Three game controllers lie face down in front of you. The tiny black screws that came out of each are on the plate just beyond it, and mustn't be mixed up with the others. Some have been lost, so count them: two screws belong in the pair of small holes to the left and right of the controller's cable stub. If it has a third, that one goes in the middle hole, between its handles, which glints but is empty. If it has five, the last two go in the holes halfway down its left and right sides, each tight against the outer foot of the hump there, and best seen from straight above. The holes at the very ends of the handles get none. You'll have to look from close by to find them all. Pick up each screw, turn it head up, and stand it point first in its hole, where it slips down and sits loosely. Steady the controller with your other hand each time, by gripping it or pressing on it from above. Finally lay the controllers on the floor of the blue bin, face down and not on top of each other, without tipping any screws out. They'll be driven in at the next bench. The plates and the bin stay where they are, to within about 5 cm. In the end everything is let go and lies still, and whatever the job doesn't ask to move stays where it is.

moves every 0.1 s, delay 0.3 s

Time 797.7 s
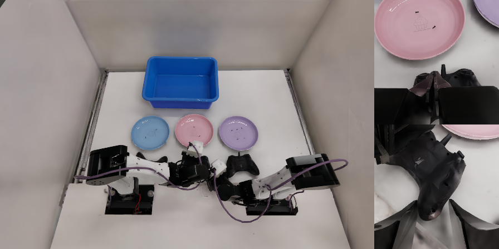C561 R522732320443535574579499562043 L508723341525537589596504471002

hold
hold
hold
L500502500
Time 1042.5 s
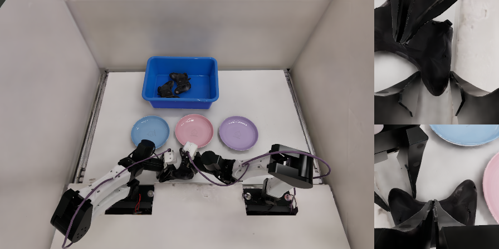C561 R492724330416535540543500590002 L487733319588548499510479403045

R507514498499501497500
R507514498499501497500
R506513498499501497500
R504509499
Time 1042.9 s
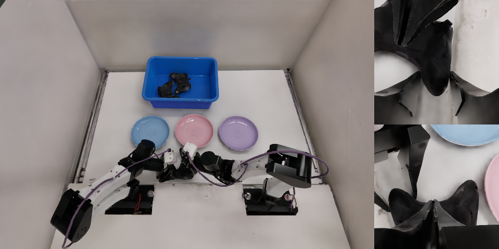C561 R492725330416535540543500590002 L487733319588548499510479403045

R502503500
hold
hold
hold
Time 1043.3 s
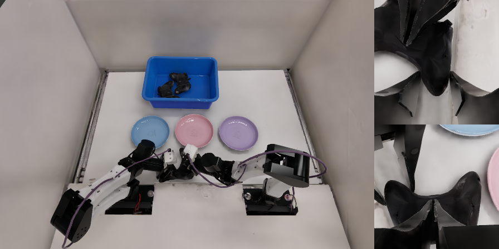C561 R494728329417538540543500590002 L487733319588548499510479403045

hold
hold
R500499500500500500514
R500500500500500500506
hold
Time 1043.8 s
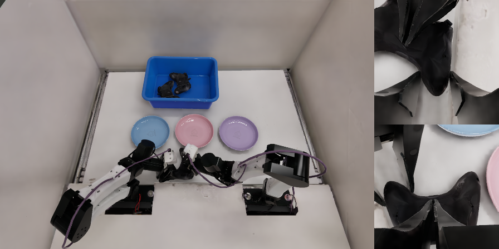C561 R494728329417538541544500590002 L487733319588548499510479403045

hold
hold
hold
hold
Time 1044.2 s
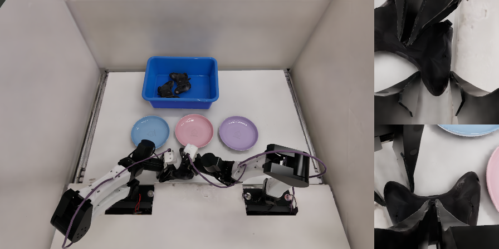C561 R494728329417538541544500590007 L487733319588548499510479403045

R500495500
R500490500
R500482499
R500474499
R508472501499499498505
R514475503498497496505
R535482510496497493516
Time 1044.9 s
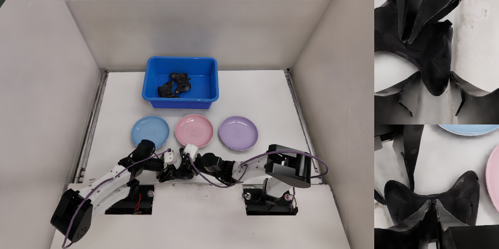C561 R495727329417538541544500590007 L487733319588548499510479403045

R553489517495498491512
R569495524495500488522
R578503521494499485513
R581510519491500481523
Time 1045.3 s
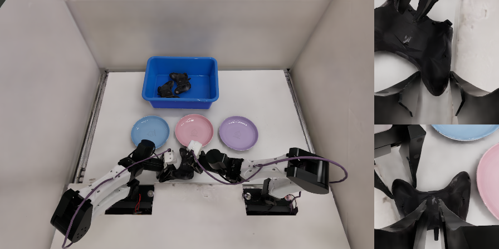C561 R500719330417539540544502590018 L487733319588548499510479403045

R582513517488501479514
R580512516486503478524
R574504516486504480514
R564496515487506483513 L500500500500500500521
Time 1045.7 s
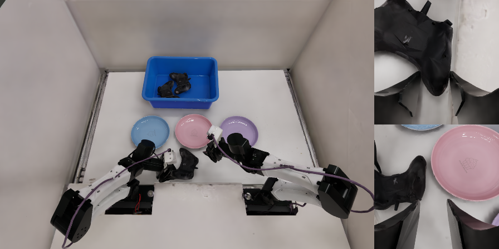C561 R522713343424545547553500585043 L487733319588548499510479403045

R558494513486507485500 L500500500500500500521
R543494509488506489500 L500500500500500500516
R530495508490505492500
R516497500493501495500
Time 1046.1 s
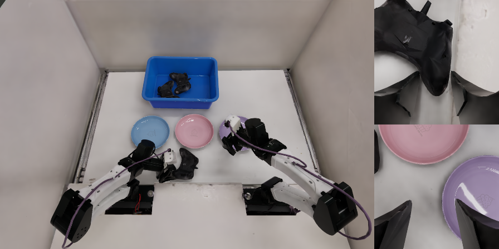C561 R546714353441562552565498576063 L487733319588548499510479403056

R507497497495499498500
R503496497497498499500
R502495498498498500500
R501494500 L500491500
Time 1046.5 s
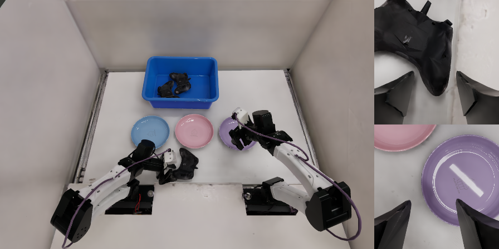C561 R555713356450570551571499571064 L487733319588548499510479403065

R501494500 L500482500
R500494500 L501474508498487506505
R499497499 L503468518496475512505
R499500498 L508469523498466515512
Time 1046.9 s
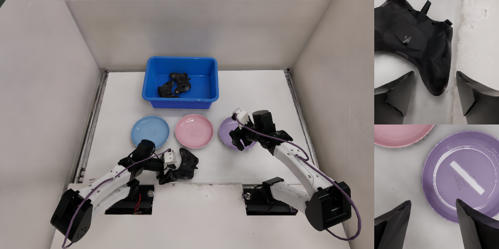C561 R556713355451572550571499571064 L487733318587548499510479403065

L511474526499460516509
L508484526500454515513
L505487528501450514507
L502487529503446511512
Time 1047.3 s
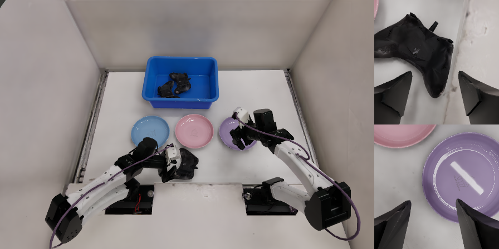C561 R556712355450572548569500572064 L490722321584554511524482405074

L502484529504443509507
L507486525505444507509
L512489521506445506500
L515498514506459506500
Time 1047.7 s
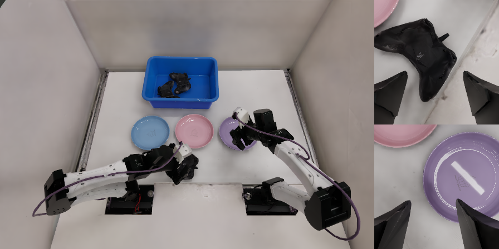C561 R556712355449572548569500572064 L495720322566567535556488418088

L516505508505473506500
L505510507504484503500
L500509507504490500500
L498503506504493499500
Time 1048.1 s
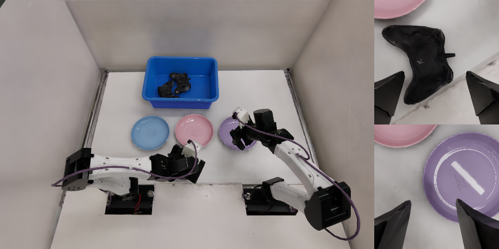C561 R556712355449572548569500572064 L502722324538573557584498446094

L498499506505495498500
L496499505505496499500
L496499506505497500500
L496499506504497500500
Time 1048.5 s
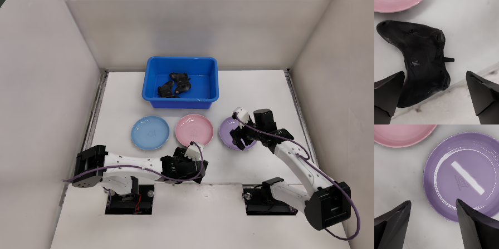C561 R556712355449572548569500572064 L503725324531574559588500453094

L495499506504497500500
L495500505504498500500
L496500503503498501500
L498499502
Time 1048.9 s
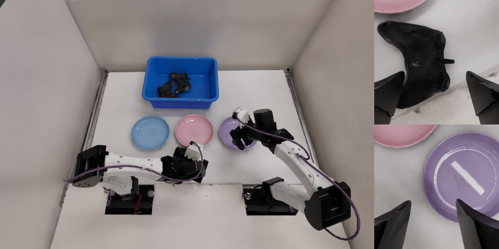C561 R556712355449572548569500572064 L503725325531573561589500455094

L500497500
L500498500
hold
hold
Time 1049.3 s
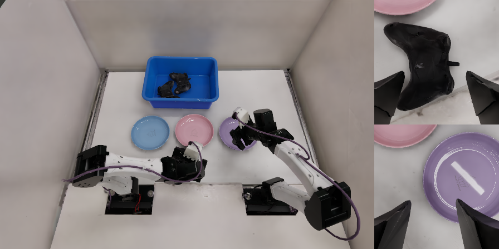C561 R556712355449572548569500572064 L502725326529572564590502457094

hold
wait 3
L501498499
L502498499
L502498499
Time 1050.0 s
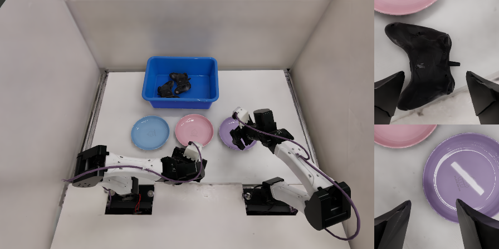C561 R555712355449571548569500572064 L502725326528572564590502457094

L503498499
L503498500
L504502501500501497500
L505507502500501495500
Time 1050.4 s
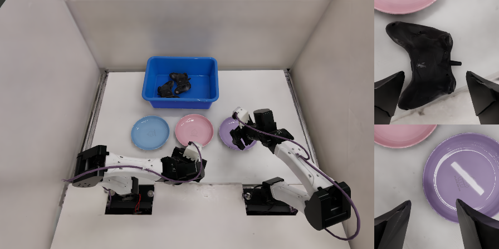C561 R556712355449571548569500572064 L501725326528572564590503457094

L507515502500501494500
L508524500500502494500
L498534499500502500500
L490539498499502505500
L489532498499502506500
L491522499499501504500
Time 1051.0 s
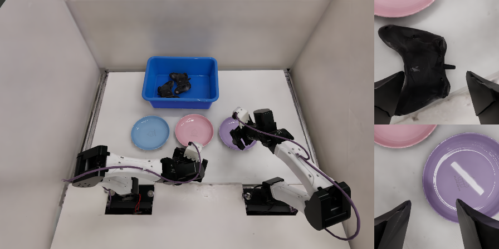C561 R556712355449571548569500572064 L504726326532570564590498457094

L495513499499501502492
L495512499499501502492
L494512499499501503488
L494512499499501503493
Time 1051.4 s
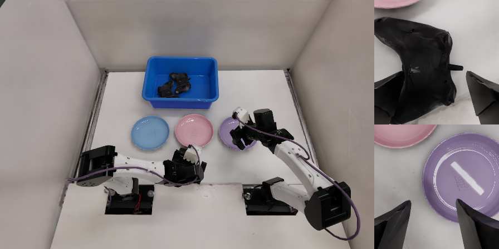C561 R556712355449571548569500572064 L503733326531570564590500457093

L494511499499501502490
L496508500499501502494
L498504500500501501491
L499501500500500501494
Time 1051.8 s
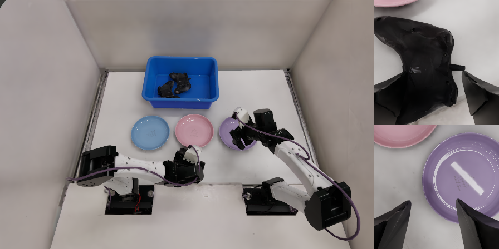C561 R556712355449571548569500572064 L502734326530571564590500457081

L498501500500500501490
L497502499499500501492
L497502499499500501460
L497502499499500502460
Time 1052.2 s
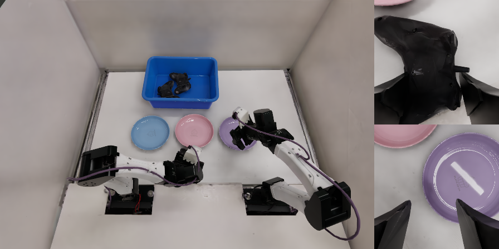C561 R556712355449571548569500572064 L502735326531571564590501456073

L497494499499500502460
L497485499
L493474500499502505490
L491463501499505507490
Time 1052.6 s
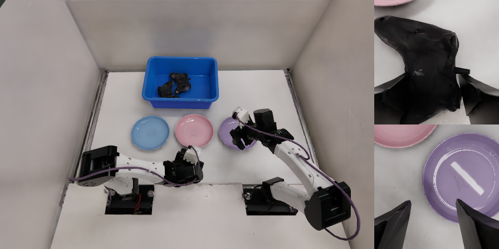C561 R556712355449571548569500572064 L502735326531571564590500456072

L496451516500506504490
L504440531501507500490
L506435547502506496490
L506435554503506495490
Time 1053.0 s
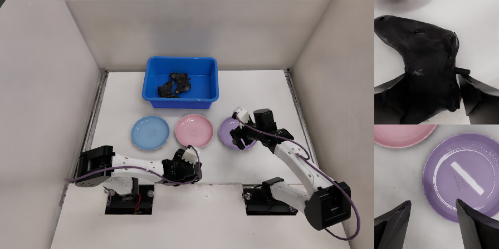C561 R556712355449571548569500572064 L498733325526575560588506454072

L505436556503506495490
L505435557503506495490
L507434558504506494490
L507437559504506494490
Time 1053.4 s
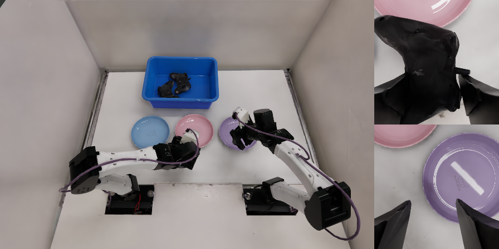C561 R556712355449571548569500572064 L496720339525577559589506454072

L507443558504506495490
L507445558504506495490
L509447559505506495490
L510448559506506495490
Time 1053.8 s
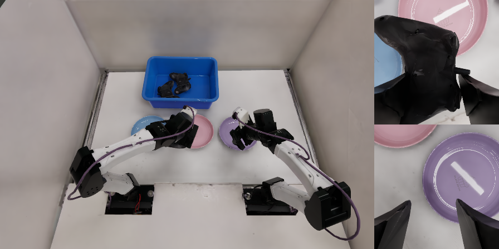C561 R556712355449571548569500572064 L494706356527577558589503455072

L511450565506506495490
L511451570506507495490
L512455576507507495490
L513460576507507495490
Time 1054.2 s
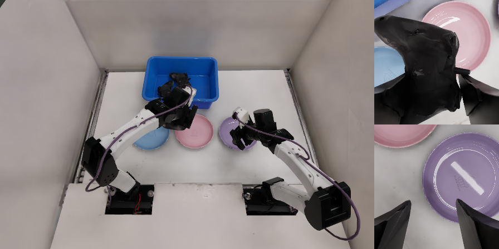C561 R556712355449571548569500572064 L494698372527578556589502454072

L516467571507507495490
L518472567507507495490
L520479561507507495490
L521483557508506495490
